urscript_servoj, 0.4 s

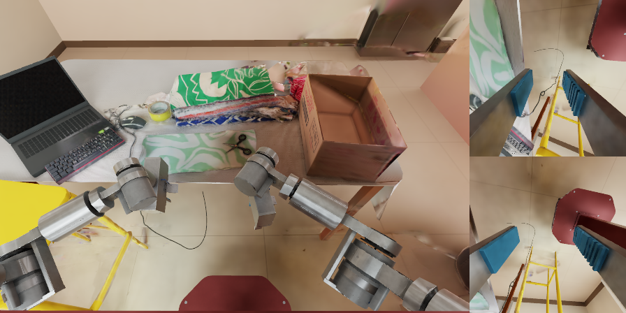R joints 143 -115 34 44 31 -94 -44, 350 -65 73, 0 1 -100, -98 -18 0, 71. L joints -111 -82 148 -98 -7 93 30, 418 227 87, 31 1 -95, -95 -2 -31, 38. Torso joints 256. Base. Head 0 53. Camera 59 -1 755, 61 0 -79, 0 -100 0
servoj([2.4924, -2.0123, 0.5999, 0.7736, 0.5468, -1.6366, -0.7739]) # right
rq_move(11) # right
servoj([-1.9401, -1.4379, 2.5915, -1.7036, -0.1159, 1.6273, 0.5188]) # left
rq_move(123) # left
set_torso([0.256])
set_base([0.000, 0.000, 0.0000])
set_head([-0.0003, 0.9199])

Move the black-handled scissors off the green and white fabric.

rq_move(17) # right
rq_move(125) # left
set_base([0.019, 0.004, 0.0030])
set_head([0.0000, 0.9185])
